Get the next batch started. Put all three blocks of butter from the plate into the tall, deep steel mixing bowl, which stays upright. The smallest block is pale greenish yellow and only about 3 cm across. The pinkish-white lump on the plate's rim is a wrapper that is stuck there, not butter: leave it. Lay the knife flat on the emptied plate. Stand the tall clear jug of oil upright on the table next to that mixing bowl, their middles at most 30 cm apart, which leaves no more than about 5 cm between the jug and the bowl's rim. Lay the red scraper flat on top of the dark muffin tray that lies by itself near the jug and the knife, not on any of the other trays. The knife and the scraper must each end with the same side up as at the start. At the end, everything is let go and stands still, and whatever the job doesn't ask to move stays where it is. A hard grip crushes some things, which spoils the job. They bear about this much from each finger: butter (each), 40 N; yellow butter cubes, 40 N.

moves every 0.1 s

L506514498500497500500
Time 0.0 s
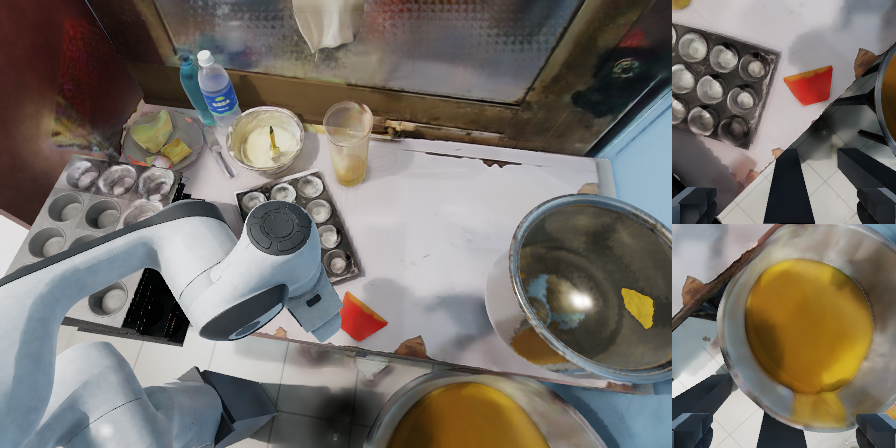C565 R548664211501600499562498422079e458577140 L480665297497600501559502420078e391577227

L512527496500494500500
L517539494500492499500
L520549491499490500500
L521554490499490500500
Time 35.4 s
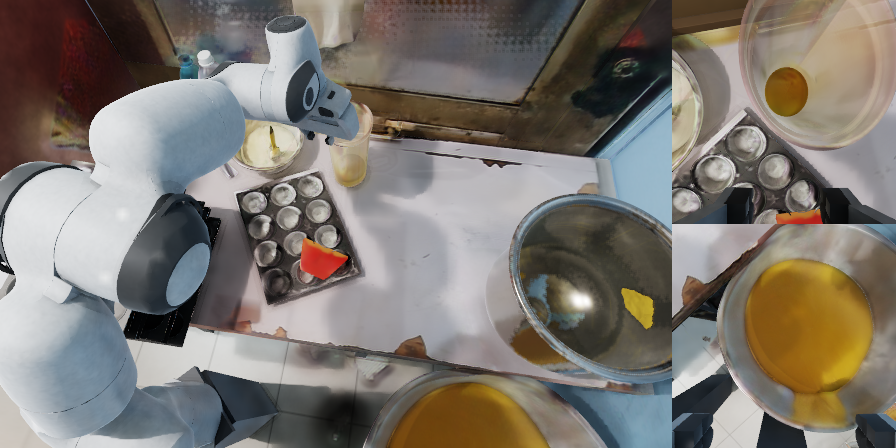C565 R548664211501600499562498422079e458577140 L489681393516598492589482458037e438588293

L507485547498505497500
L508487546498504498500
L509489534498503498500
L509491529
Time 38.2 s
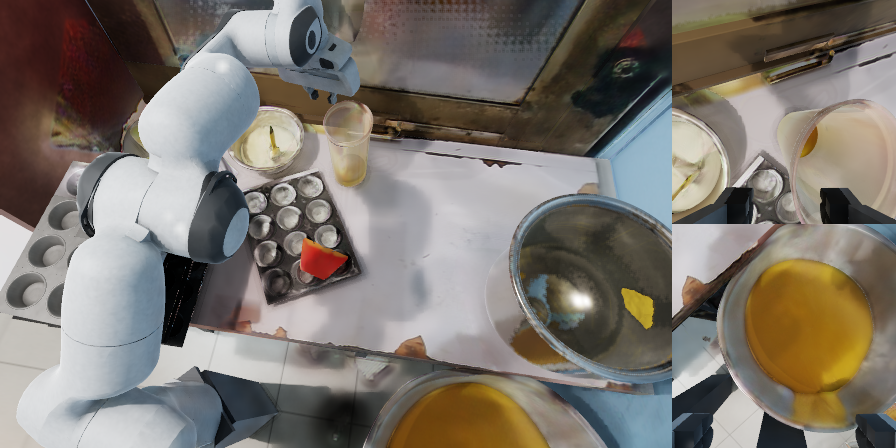C565 R548664211501600499562498422079e458577140 L491676419518598489586479453037e442610312

hold
hold
hold
hold
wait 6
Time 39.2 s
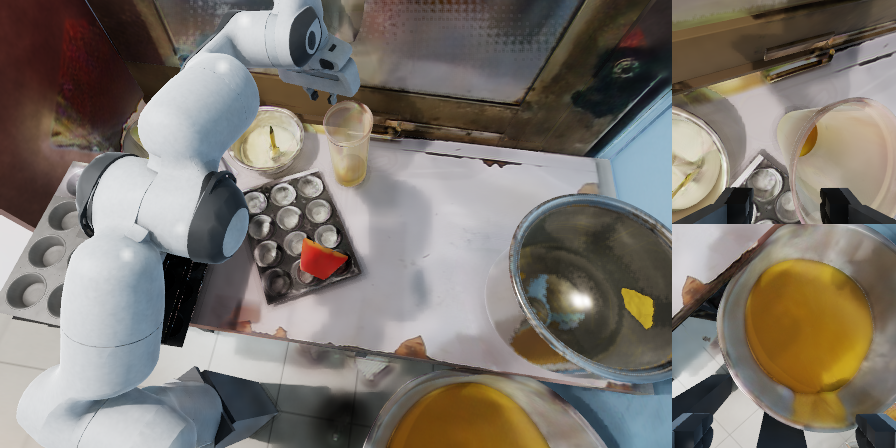C565 R548664211501600499562498422079e458577140 L491676419518598489586479454037e442610312

hold
hold
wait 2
L503512497
L505523494
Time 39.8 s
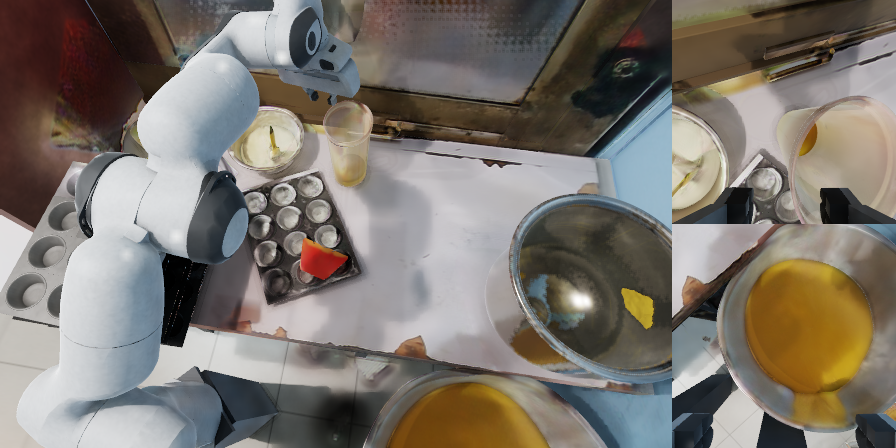C565 R548664211501600499562498422079e458577140 L491677418518598489586479454037e442610312

L505522494
L505525494
L505523495
L505522496
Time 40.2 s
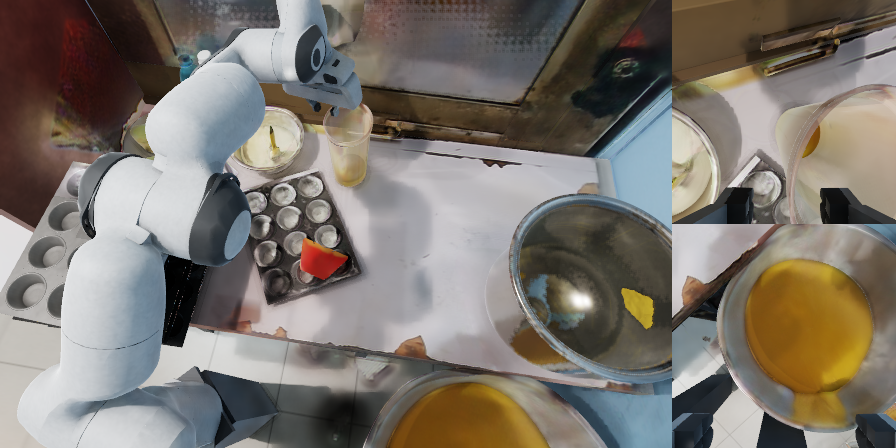C565 R548664211501600499562498422079e458577140 L492685416517598489586480454037e443609311

L504516498
L504514499
L504512501
L504512501
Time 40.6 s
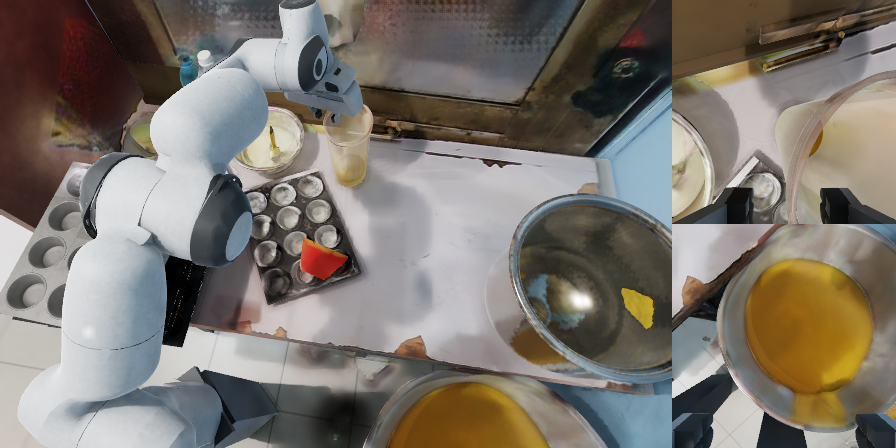C565 R548664211501600499562498422079e458577140 L492689415517598489586480454037e443609311

L504512502
L505513502
L505513503
L506514503
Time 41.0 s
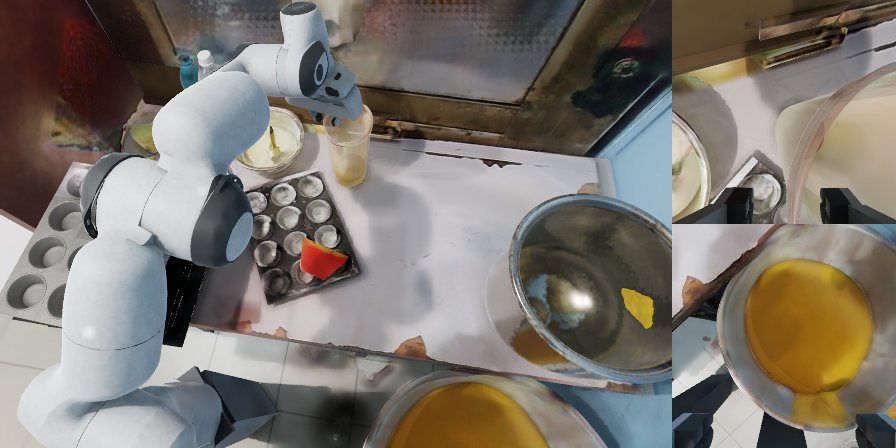C565 R548664211501600499562498422079e458577140 L493691414517598489587480454037e443610311

L506512504
L505509505
L505507505
L504505505
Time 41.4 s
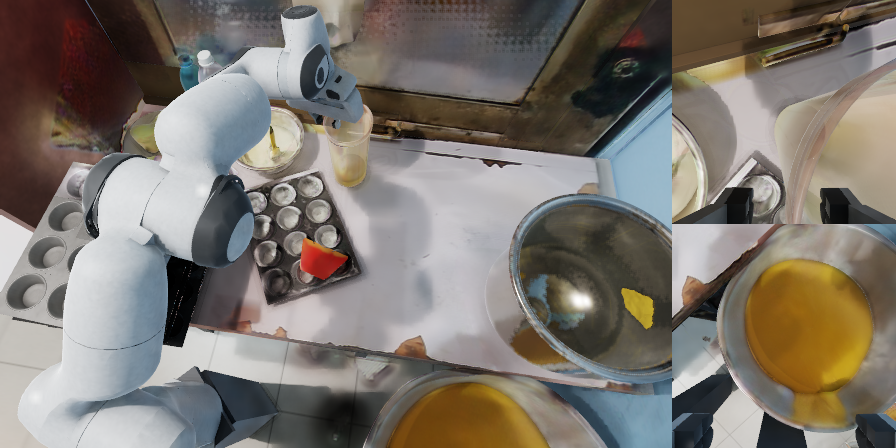C565 R548664211501600499562498422079e458577140 L493692414517598489587480454037e444610311

L504505505
L504505505502501498463
L504505505501501498463
L502504504501501499478
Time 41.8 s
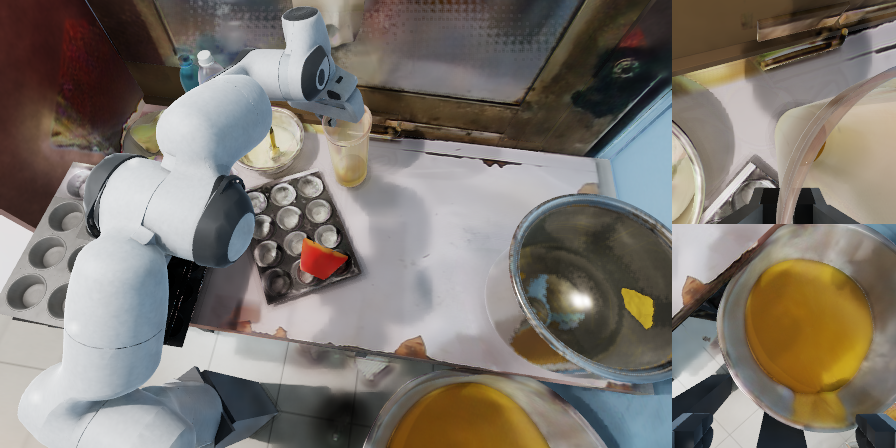C565 R548664211501600499562498422079e458577140 L494693415517598490587480454006e444610311

L501503503500501499494
L501502503500501499494
L501502503500501499494
L501502502
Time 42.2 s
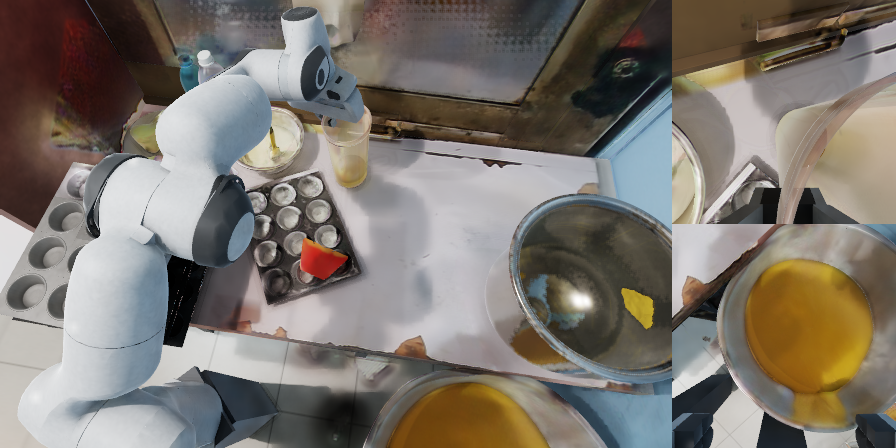C565 R548664211501600499562498422079e458577140 L494693415518598490586479454006e444610311

L501502502
L501502502
L501502502
L501502501
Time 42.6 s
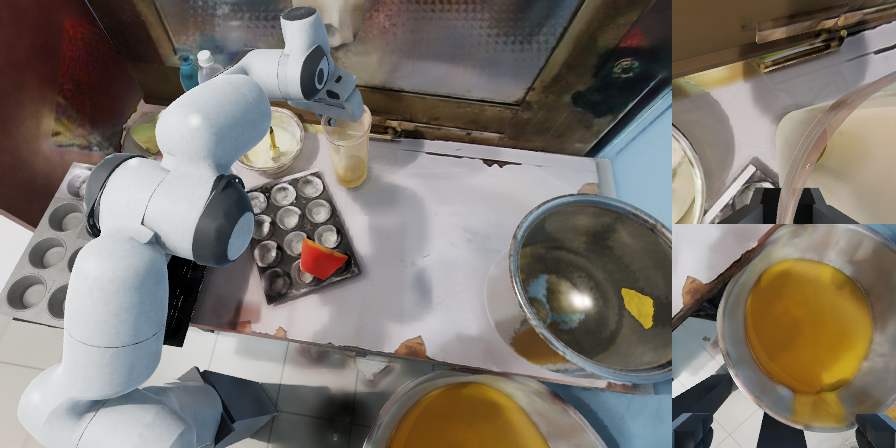C565 R548664211501600499562498422079e458577140 L494693415518598490586479453006e444611312

L501502500
L501502500
L501502500
L500488499
L500473499
L501459498
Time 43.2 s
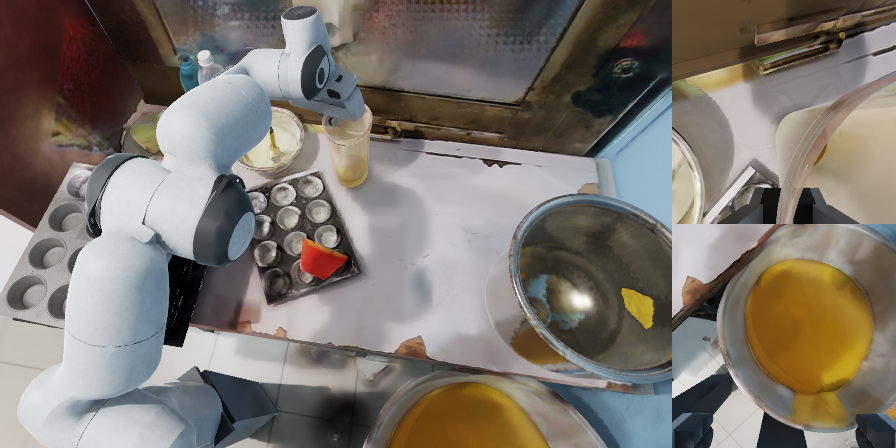C565 R548664211501600499562498422079e458577140 L494692416519598490586479453006e444611312

L501446497
L509448487
L517455476
L525468466499498502494
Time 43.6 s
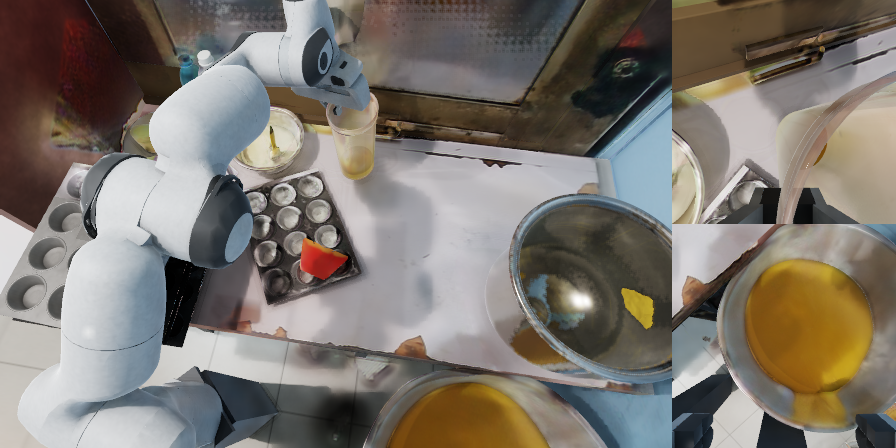C565 R548664211501600499562498422079e458577140 L497683416520598491584478451006e444609311

L530479460498497503494
L531486455498497503494
L529489455499497503494
L527489457500497503494
